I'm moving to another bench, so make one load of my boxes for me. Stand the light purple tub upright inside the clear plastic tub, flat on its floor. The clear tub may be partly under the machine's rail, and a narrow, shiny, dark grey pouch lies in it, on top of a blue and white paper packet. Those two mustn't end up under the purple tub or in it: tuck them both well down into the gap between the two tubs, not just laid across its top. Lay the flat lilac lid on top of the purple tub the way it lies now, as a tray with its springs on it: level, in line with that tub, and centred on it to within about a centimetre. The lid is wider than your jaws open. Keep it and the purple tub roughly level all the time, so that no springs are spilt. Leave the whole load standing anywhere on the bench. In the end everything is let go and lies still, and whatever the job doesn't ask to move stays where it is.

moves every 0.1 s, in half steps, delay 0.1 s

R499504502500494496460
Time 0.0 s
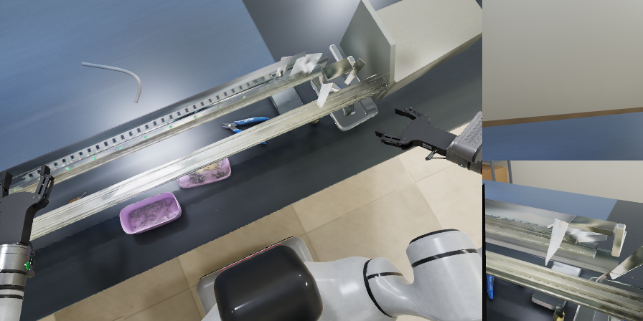C575 R581680318440555558568497573066e606660234 L394654283485527595599498516066e437671186

R500506504501490489460
R500514509503478477471
R499520511504466466490
R501522516504458457500
R502522517506454454500
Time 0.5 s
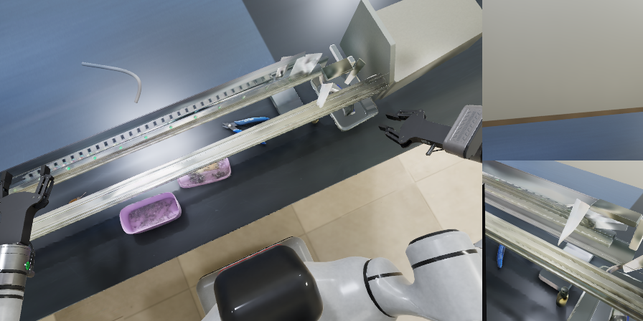C575 R580684320442567546547481586026e611656241 L394654283485527595599498516066e437671186

R502522517504454453500
R502522517504454453500
R503520520507452452500
R503520520507452452500
R503520520507454452500
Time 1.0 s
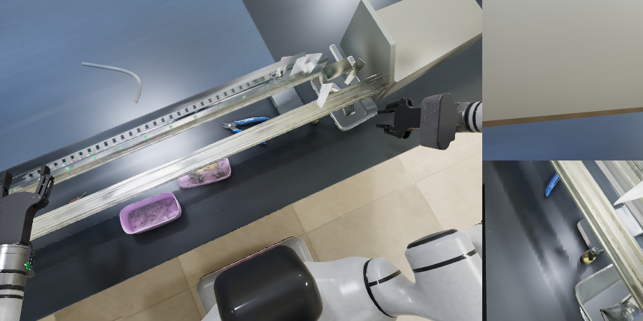C575 R581691324459587528495467594026e615647257 L394654283485527595599498516066e437671186

R503520520507454452500
R502520519505458455500
R502516519505460460500
R502510514505472473500
R502506510504484484500
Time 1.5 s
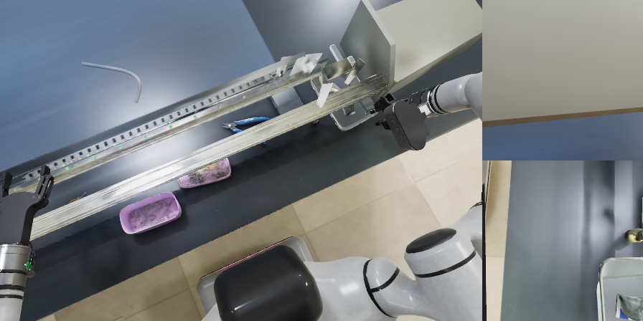C575 R581696328484596522452473584026e614641268 L394654283485527595599498516066e437671186

R502502505502492492500
R498498504
hold
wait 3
R495510502
R488522501500502500500
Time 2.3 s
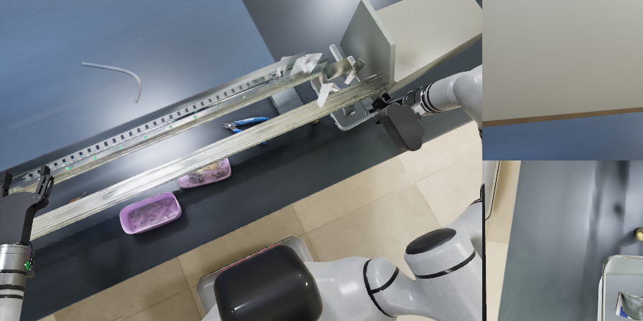C575 R581697328487597522449474582026e613642269 L394654283485527595599498516066e437671186

R473540500501504503500
R467552499503506504500
R471552499
R481544502
R489532503
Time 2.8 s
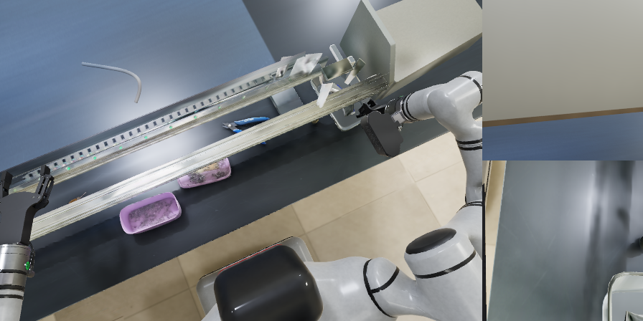C575 R576708329486596524452473583026e610648267 L394654283485527595599498516066e437671186

R494526503
R496516503500500500475
R498506499500500500475
R500502500500500500487
hold
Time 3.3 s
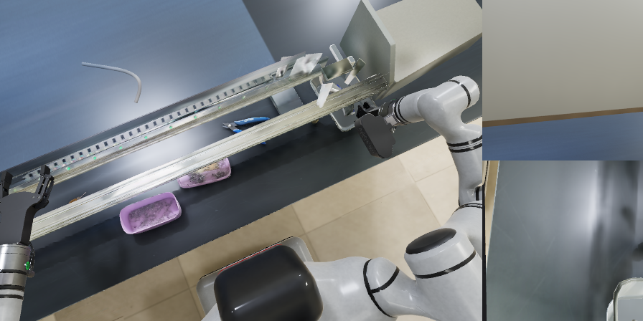C575 R575711329486596524451473583002e609650266 L394654283485527595599498516066e437671186

hold
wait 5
R511500488500498500499
R519500476500494500499
R545500447500486500499
R565500426500478500499
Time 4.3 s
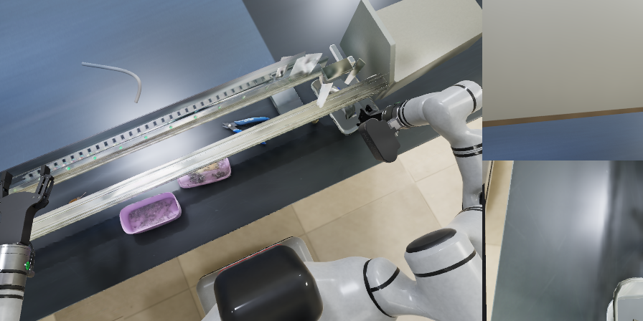C575 R578711324484596523446472579002e612649261 L394654283485527595599498516066e437671186

R573500425498478499499
R567498431498478499499
R552498452498464499499
R539498473500450500499
R526496493500442500499
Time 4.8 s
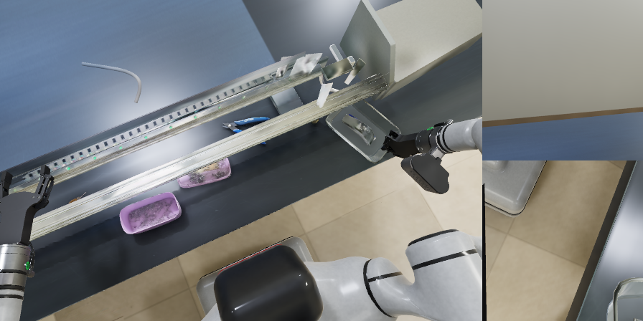C575 R592711310478596517422472556002e619644248 L394654283485527595599498516066e437671186

R520496506498436499499
R505496516498432499499
R496494521500434500499
R478496529500432500499
R467498537500432500499
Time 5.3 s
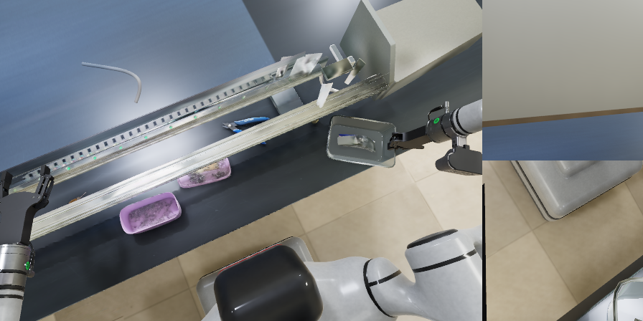C575 R594711313473596500404473500002e619638261 L394654283485527595599498516066e437671186

R450498544500436500499
R445500546500442500499
R454500537500458500499
R469500525500476500499
R486500511500488500499
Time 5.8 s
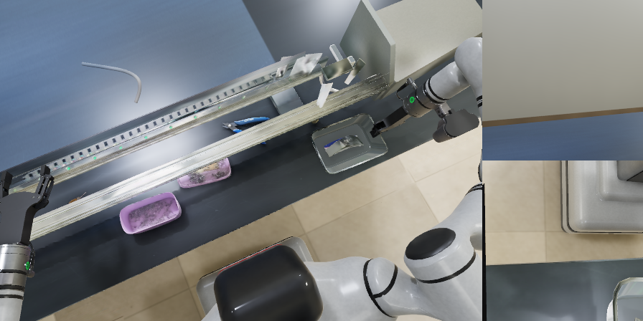C575 R583711322475596488413472459002e611635278 L394654283485527595599498516066e437671186

R494500503
hold
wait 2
R498500499500500500514
R498500499500500500511
R504484502500500500508 L505506494496506503460
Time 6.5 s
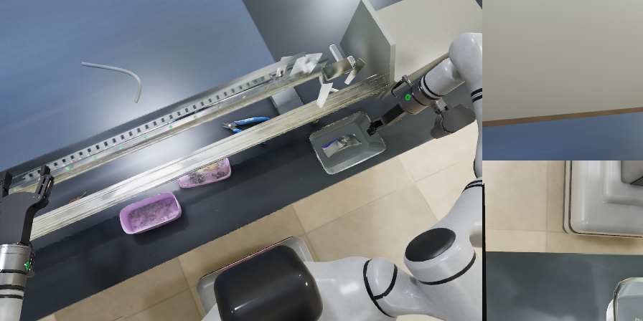C575 R583711322475596488414472458012e609634280 L394654283485527595599498516066e436670185

R509468505 L511510488494514503460
R508462506501510498500 L522524471486528509468
R503464506499520497500 L531534457482542513487
R499470502498538495500 L538540448477552515500e430446457
R497474501498552490500 L542542445474556516500
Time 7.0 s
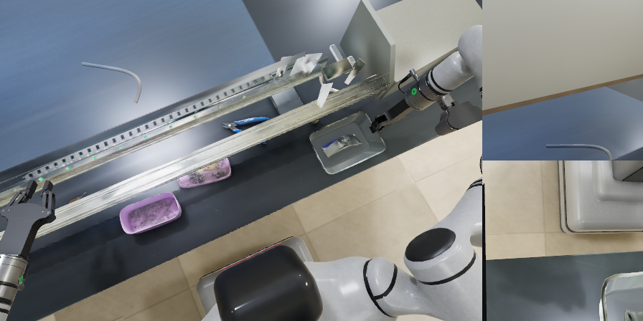C575 R583704323476597491407474474012e611632280 L402661276511538592599507486023e426664180

R495482497497558487540 L544542442473558518500
R495484497496564487540 L543540443475560518500
R493486496497564489531 L542542445475560518500
R493486496497564487512 L542544445473558518500
R491486495496564487500 L544554446475558518500
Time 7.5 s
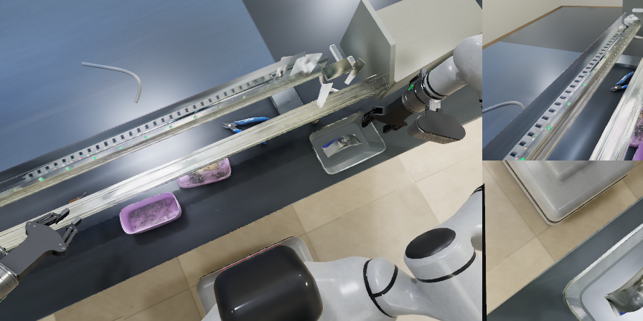C575 R581700322484599499407486533055e612633278 L413674261546562564575511435023e411650180

R490486497496564487500 L542566445475560518500
R489484499497564487500 L535580455476552517500e476470528
R490484497497564487500e492488516 L528584467479544514500e484482526
R490486497497558489500e493480519 L516562481488528510500
R491484500497552489500 L509538491493516505500
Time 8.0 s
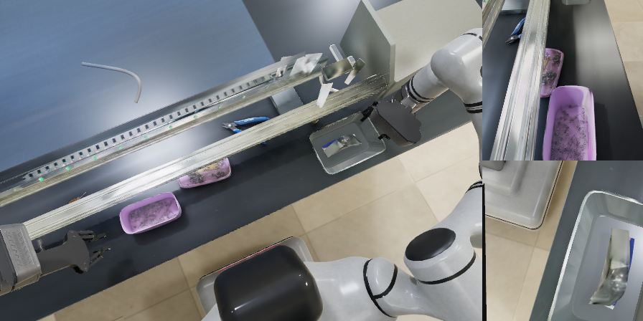C575 R579697321496600500442497581055e610633280 L422693250556578528540504408023e405643187

R493486501497536492500 L505518498496508503500
R495490502500520496500 L502506501
R498496499501510498500e505484503 Le494488490
Re507484499 Le494488490
R502496501 L496498500
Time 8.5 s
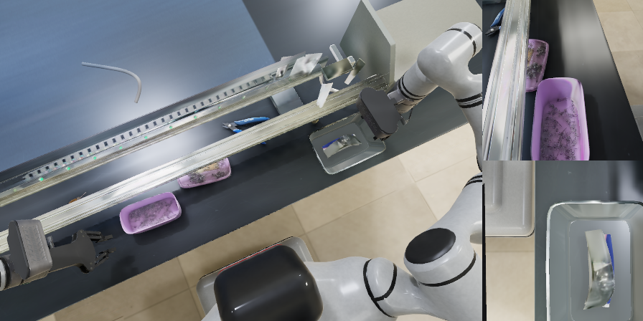C575 R578695321499600500458500591055e608631283 L423695250556579525536503407023e405643189

hold
hold
hold
hold
hold
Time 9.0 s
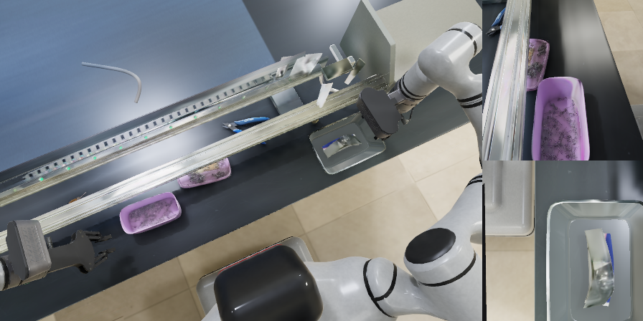C575 R578695321500600500459500591055e609630283 L423695250556579525536503407023e405643189

hold
hold
R487510495 L511506506503500495500
R472518492500502500500 L521510511503502490500
R447542481498504499500 L534518517503502486500
R424560477500504500500e469534513 L540520527506504483500
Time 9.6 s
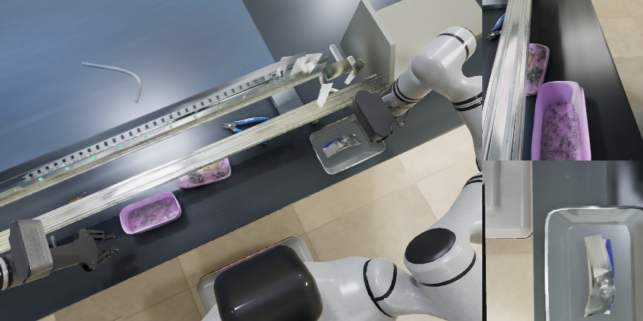C575 R573699319501600500462500592055e607633283 L426697252561575526536503407023e406644190

R439570480e478534504 L543522529507506481500
R466568491 L544522527507506481500
R488560496 L538522522505504487500
R496554495 L531524518503502490500
R499540497 L522526514503502495500
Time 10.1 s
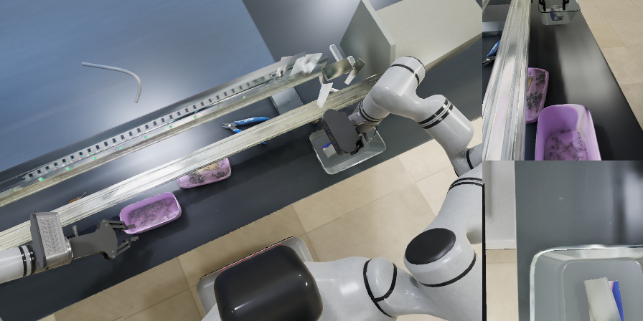C575 R565715317500600501462499592055e603640283 L435703257571565527533504406023e409649195

R500530496 L518528509
R498516499 L514524507
R499512497 L511522506
R499512497 L507512504
R501512498 L504504502
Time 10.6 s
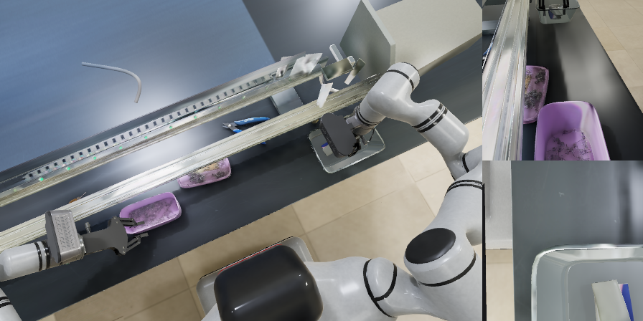C575 R564717317500600500461499592055e603642282 L438708259572564527532504405023e411652196

R501512498
R499512497
R499512497
R499512497
R501512498
R501512498
R499512497
R499512497
R499512497
R501512498
R501512498
R499504497498502499474 L500498500500500500478
R499498497498502499474 L500498500500500500478
R502498496498500499482 L500498500500500500489
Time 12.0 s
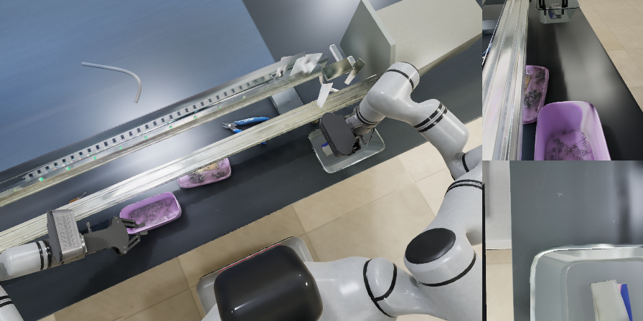C575 R564717317500600500462500593035e603641282 L438708259572564527532504405002e411652196

R502496496500500500495
R501484498500500500495 L508486497
R501472498500500500495 L516474495
R503454499500500500505 L546468502
R503440499 L572468513500498500499
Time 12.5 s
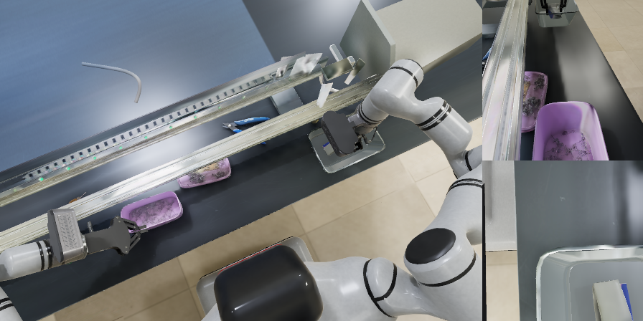C575 R565711316499600500463500593035e604639283 L442704259571565527533503406002e413654195

R516440504 L602474528501498498499
R528444508503498499500 L618482538501496498499
R543454513 L626486543
R550462517503498499500 L627484546
R553468519504500500500 L625482546503498499499
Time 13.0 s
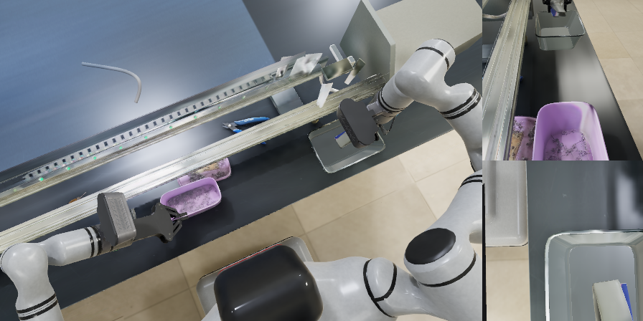C575 R572698318499600502461498592035e608631283 L471699268570565528535502407002e421662197

R556468518e533460479 L626478547
R556468518502500501500e531458480 L626480547
R557466520504500500500 L627478550
R553468519504500500500 L627478550505500498499
R553470519504500502500 L628480548
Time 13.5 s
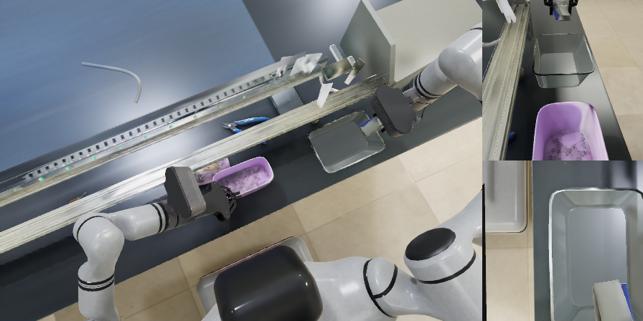C575 R585690323498600505460495591035e614623279 L502695280570565530538503407002e433666211

R544474516 L627482550e540488575
R535480511 L628484553e536476582
R516490504 L624488555
R506496501 L625492554502500501499
L628494553
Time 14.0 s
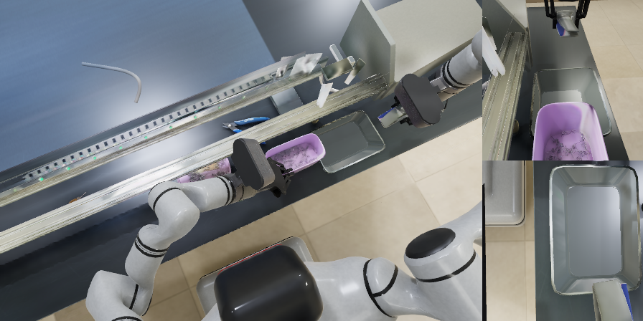C575 R592686326497600506460493592035e617620277 L533693294569565531539503408002e446662230

L629496551e550440582
L618496550
L605494550
L577494533
Re505492496 L552492518
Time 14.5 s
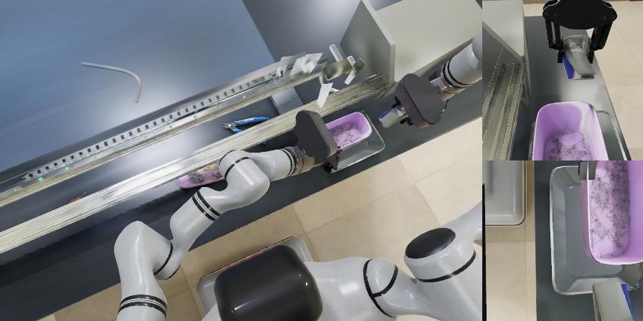C575 R592686326497600506460494592035e617619277 L560693306570565531538503408002e459650245

Re505492494 L523498507
L508500502
hold
hold
hold
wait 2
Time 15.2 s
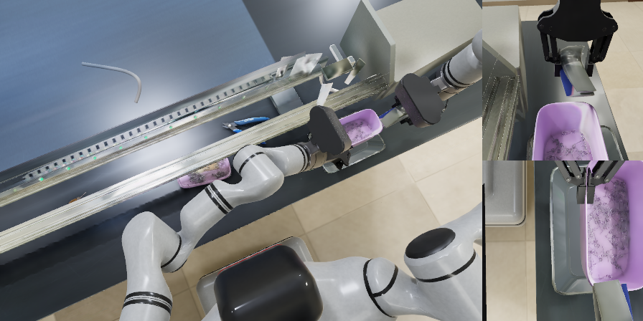C575 R592686326497600506460494592035e618619275 L562693307570564531538504408002e462646248

hold
R496502498507496504500 L498516499500498500499
R493504496513494509500 L497534496
R488508492518490514500 L494554503498496499499
R487510491522490518500 L492562512
R487512491524490519500 L489546517
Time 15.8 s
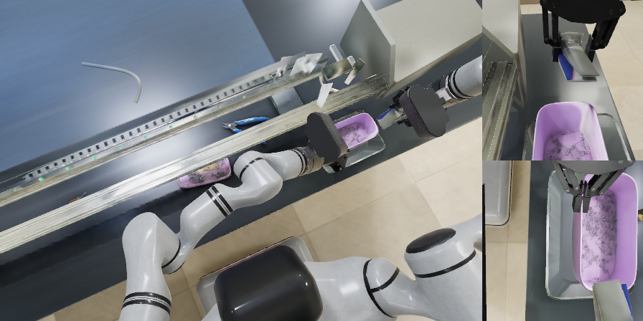C575 R589686325487597519455478587035e621623266 L562703308569565532539504408002e462646248

R488514489522490518500 L492524520
R485512490521490520500 L498510512
R484510492523490521500 L499510502
R484510492523490521500 L501504498500500500514
R485510490523490521500 L500502500500500500511e493482510
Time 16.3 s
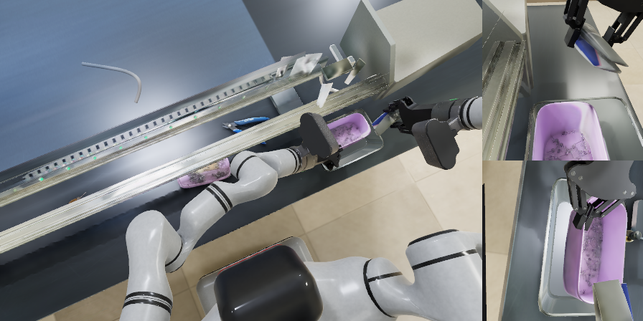C575 R586689324469588536452453574035e623635247 L561707310569564532540503408004e462645249

R484510492525492522500 L497488501500500500508e485472517
R481508493525492522500 L491472504
R481508493525490522500 L492458498497490494500
R485506494524492524500 L494456490492482489500
R485506494522492523500 L500458487487470482528
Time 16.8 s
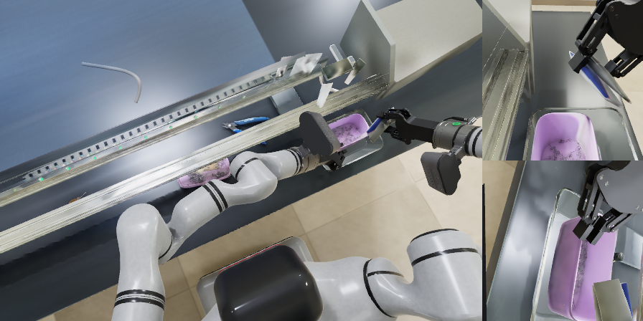C575 R582691322450571549455430555035e617647232 L561700307570562534546496411012e458642250

R483506494523492521500 L505462487481462476528e472508492
R483506494521492520500 L508464480482460475519e486536479
R484504492519494519500 L507462481480458474500
R482502491518494518500 L510472485484466478500
R483502489516494517500 L512484490486474484500
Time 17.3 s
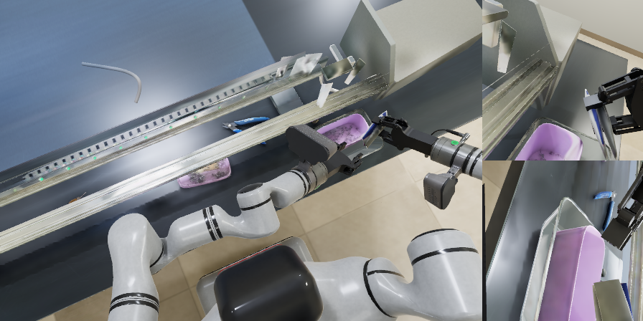C575 R578693320436552556463415537035e609656225 L564690303569554548570468436040e455647247

R476502481513494514500 L512492502491486491500e514498503
R467498472514494512500 L512496511e508474520
R466498465511494510500 L504498513
R470500462507498508500 L500500504
R472498467506498505500
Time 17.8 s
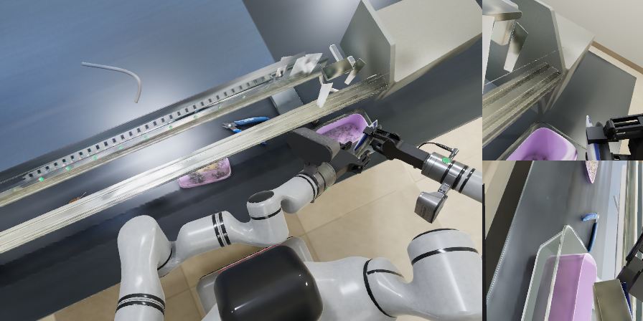C575 R571693313429540558469408526035e602660221 L566689304568553550572462442040e458648246

R474498471504498505500 Le494472520
R486498484 L497502501500498500460e494472520
R494500495 L496496507504500502460
L500500500500500500473
L499502497498500499492
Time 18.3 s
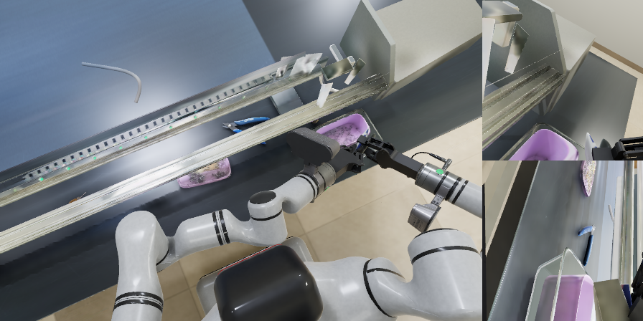C575 R568693309428538558471407524035e599661217 L566689304568553551572463442004e457646248

hold
hold
hold
hold
hold
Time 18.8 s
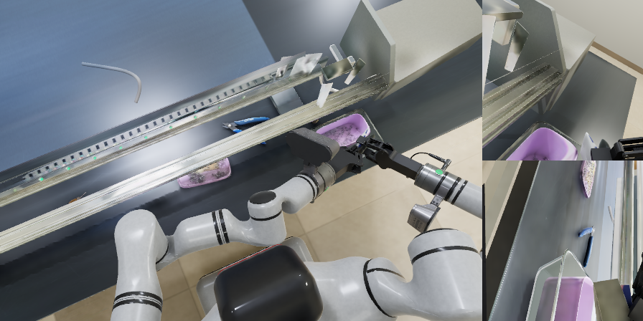C575 R568693309428538558470407524035e599661217 L566689304568553550572462442004e457645248

hold
hold
L497496501499500502514
L495490502499500502507
L496490500
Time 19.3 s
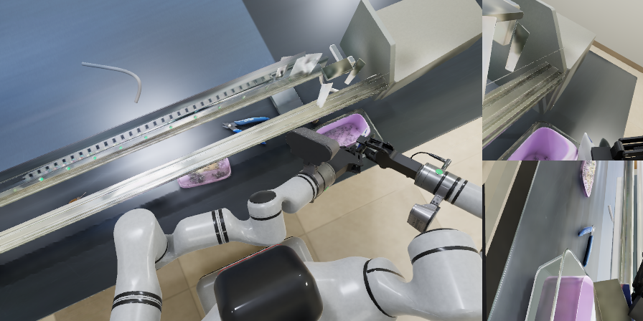C575 R569693310428538559470407524035e599661217 L565689304568554550573463442011e456644249

R496500495 L500492500e496488507
R497500496 L502496501501500498522e497490505
L502496501503500499523
L502496501501500498515
L503498499
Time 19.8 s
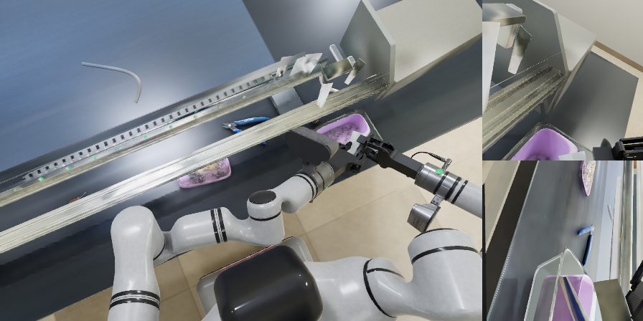C575 R568693309428538558470407523035e599661217 L565688304568553551573463442031e456642250

hold
hold
hold
L504506500
L508514497
L510520494
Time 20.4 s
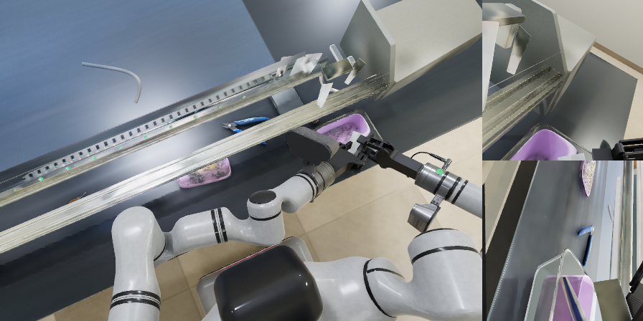C575 R568693309428538558470407523035e599661217 L566689304568553551572462442031e456643250

L511520492e509494505
L505512494500500500469e505488507
L503500499504502502469
L499498502502502501481
hold
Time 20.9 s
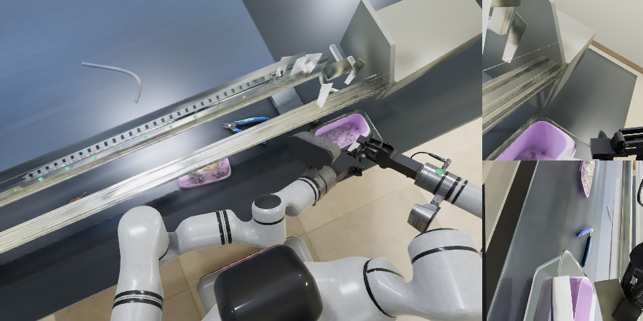C575 R568692309428537558471407523035e599661217 L567691303569553550572462442003e458643250

hold
hold
hold
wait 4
R502500501500500500514
R503500499500500500512
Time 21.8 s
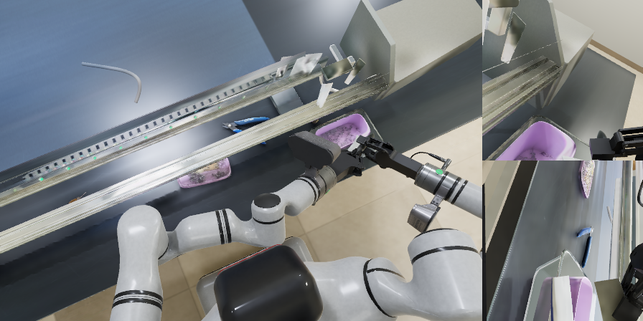C575 R568693309428538558471407523038e599661217 L567691303568553550572462442003e457642250

R514494491500500500508
R520484483 L505500496e504484509
R529482479493498492500 L496498491503506504498e494470515
R531482480485498481500 L483494489508512511498
R524486488472496463500 L456494482512520520498
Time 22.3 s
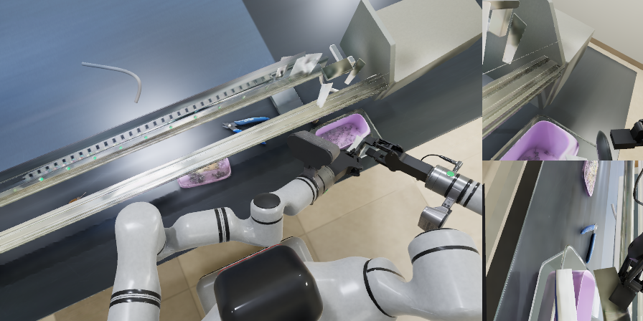C575 R574690306431545556465411529045e605655219 L565691302568554549571466438003e454635252

R519492494463494449500 L433494472519530528498
R506498505461490441500 L403494479525536535498
R498506512460490439500 L385494483526538541498
R489508521460488439500 L383494496524534537498
R487510525460488439500 L394494501522530532498e452404484
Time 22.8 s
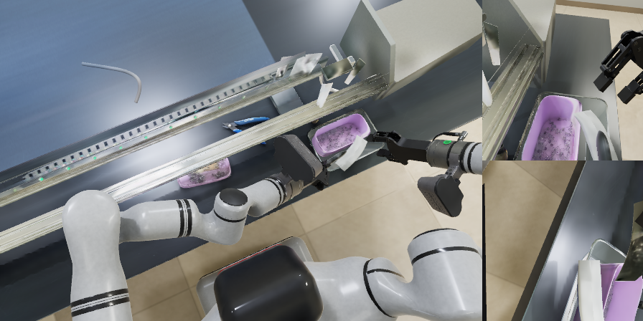C575 R576692308462588528433453557045e619637238 L542692295564566539551502414003e443615255

R488504532465486441500 L424494503514520521498e465444484
R489500535466488444500 L453498500505510512498
R489496530477492461500 L479498498
R486490522487492477500 L495498497
R495498504491496491500
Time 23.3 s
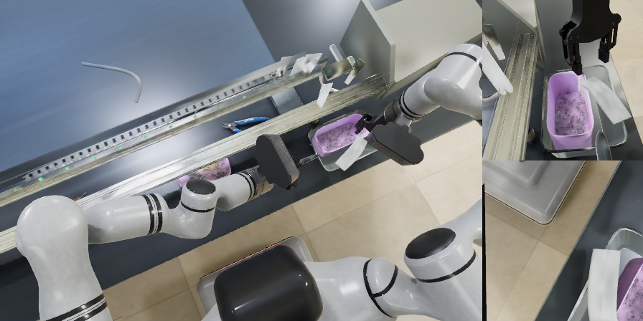C575 R574694314499600501419499559045e615621278 L531691296560570538540515410003e437603252

R496498500 Le494506499
R499502493 Le494508499
R499502493 L497506496
R499500493
R500500496
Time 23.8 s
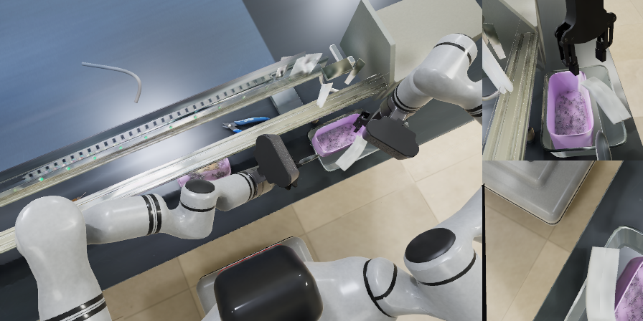C575 R573693314500600500419500558045e613621282 L531691296560570538541514410003e436604252

hold
hold
hold
hold
R492506489502504501500
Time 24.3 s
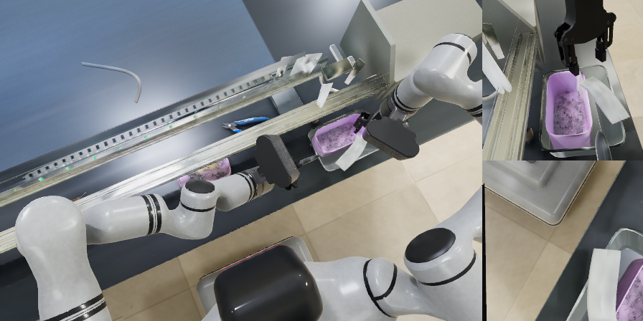C575 R573693314500600500419500558045e613622281 L531691296560570538540514410003e436604252

R484510478502506501500
R467522456504512505500
R454530440505518507500
R456532441505516507500
R464532452504512505500
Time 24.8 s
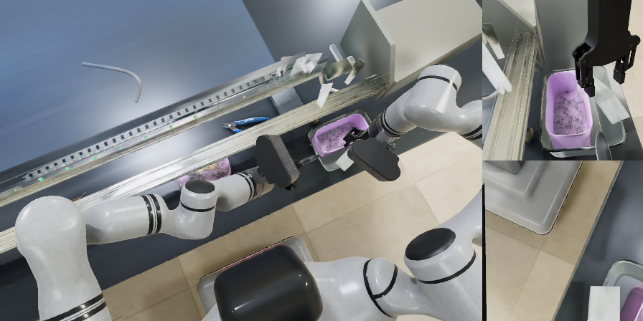C575 R565699303497600504427495568045e614626279 L531691296560570538540514410003e436604252

R478534473503506504500
R488534489
R496530500
R496528500
R499516502500502500483
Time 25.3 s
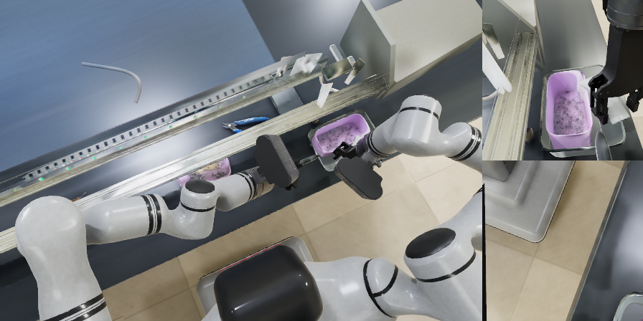C575 R562707300495600505429493570045e613632277 L531691296560570538540514410003e436604252

R500506500500502500483
R499500502500500500489
hold
hold
hold
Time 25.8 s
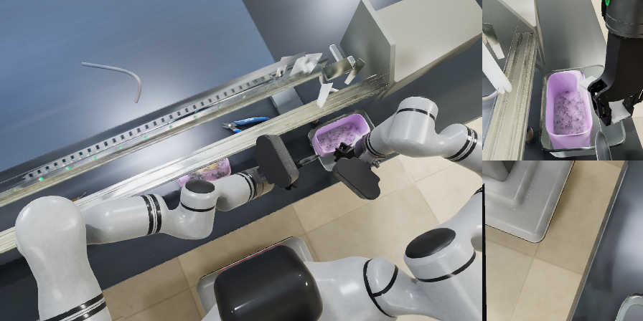C575 R562707300496600505429493570031e613633276 L531691296560570538540514410003e436604252

hold
R500500500500508500500
R499500502500514500500
R497498505502530501500
R496496507502544501500
R496496507495544504500
R495496506491542509500
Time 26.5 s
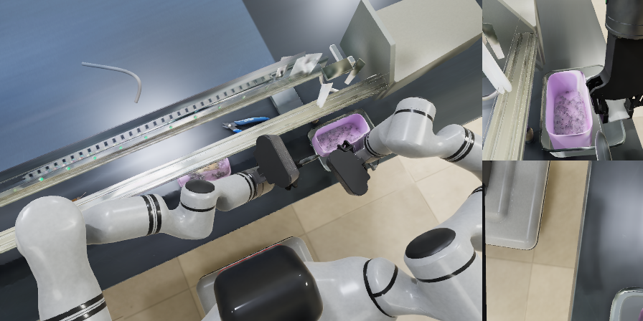C575 R561707300496600505453494588031e612634276 L531691296560570538540514410003e436604252

R496500503490530511500
R499502497491514509500
R500502500495506506500
hold
hold
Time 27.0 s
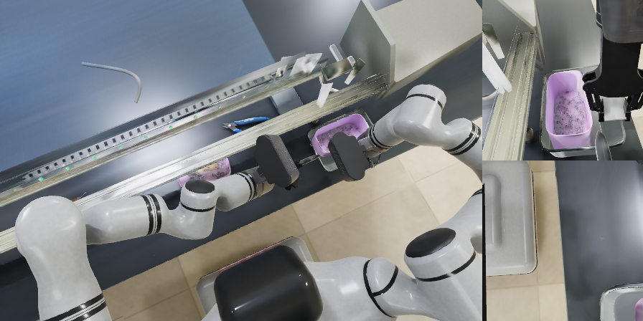C575 R561707301490600500466497594031e613635275 L531691296560570538540514410003e436604252

hold
hold
R498498504
R497498505
R497498505500500500510
R499498502500500500510
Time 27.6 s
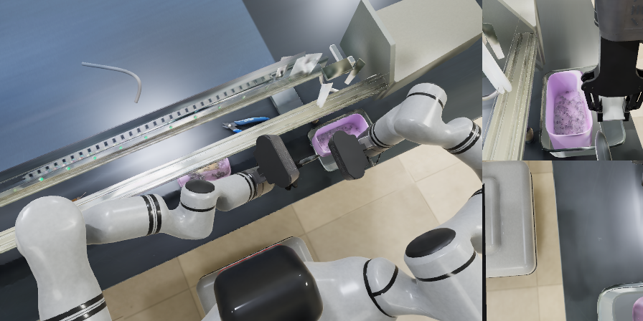C575 R561707301490599500466497594033e613635275 L531691296560570538540514410003e436604252

R500500500500500500507
hold
hold
hold
hold
